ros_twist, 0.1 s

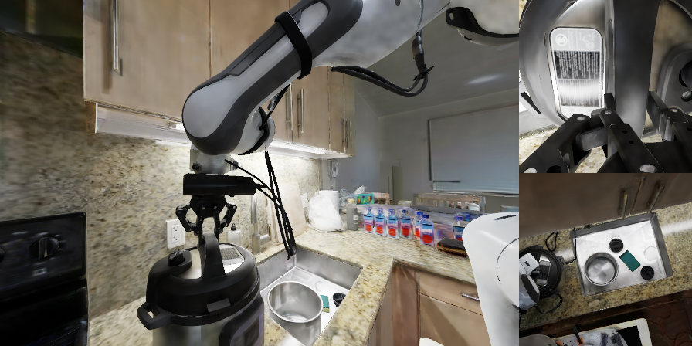R 489 117 280, 19 -7 -98, 35 94 0, 30. Camera 117 321 436, 69 -73 1, -73 -69 -2

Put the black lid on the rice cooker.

twist: {linear: {x: 0.000, y: 0.000, z: 0.000}, angular: {x: 0.00, y: 0.00, z: 0.00}}
gripper: {position: 0.006}
